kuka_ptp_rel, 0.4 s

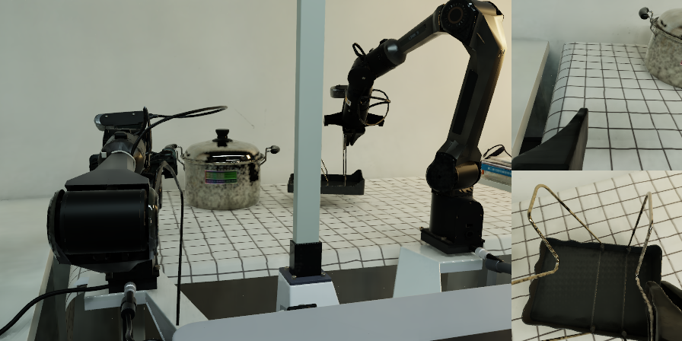R joints 24 81 -50 -42 37 67, 349 -255 178, 62 -19 -76, -29 -96 0, 3. L joints -4 -1 2 1 23 -5, 174 285 154, 94 -7 -34, -5 -100 6, 100. Camera -736 299 326, 95 -26 -19, -27 -96 1

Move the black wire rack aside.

R: PTP_REL {A1 9.09, A2 -6.87, A3 5.40, A4 -0.82, A5 4.27, A6 3.96}
R: GRIP(0.0)
